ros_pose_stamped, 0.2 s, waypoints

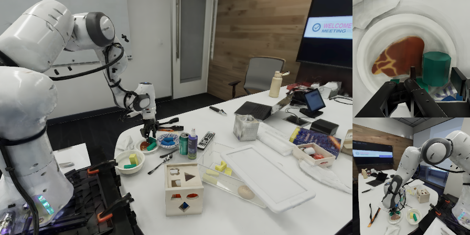R 490 367 43, 1 -1 -100, 92 39 0, 52. Camera 138 -520 655, 46 77 -45, 86 -51 0
pose: {position: {x: 0.4896, y: 0.3666, z: 0.0430}, orientation: {x: 0.550, y: 0.835, z: -0.004, w: 0.006}}
gripper: {position: 0.0525}

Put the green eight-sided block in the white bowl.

pose: {position: {x: 0.4917, y: 0.3723, z: 0.0328}, orientation: {x: 0.555, y: 0.832, z: 0.000, w: 0.002}}
gripper: {position: 0.0532}
